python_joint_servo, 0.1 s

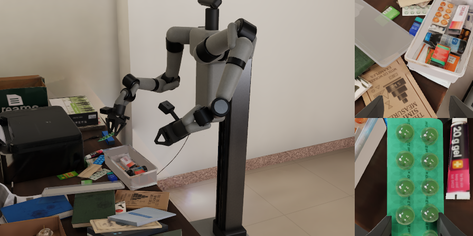R joints 1 27 -25 -127 -2 78 -23, 478 -79 101, 36 30 -88, 63 -78 -1, 33. L joints 3 122 -34 -107 72 -40 -50, 388 400 250, 46 -67 -58, -82 -57 0, 49. Torso joints 693. Base. Camera 788 1720 832, -31 -89 -34, -94 33 0
right.servo_j([0.023, 0.464, -0.433, -2.215, -0.027, 1.356, -0.409])
right.gripper.move(0.033)
left.servo_j([0.047, 2.125, -0.601, -1.866, 1.260, -0.705, -0.865])
left.gripper.move(0.049)
torso.move(0.693)
base.move(0.000, 0.000, 0.000)

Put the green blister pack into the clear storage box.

right.servo_j([-0.061, 0.521, -0.518, -2.165, -0.023, 1.268, -0.492])
right.gripper.move(0.029)
left.gripper.move(0.050)
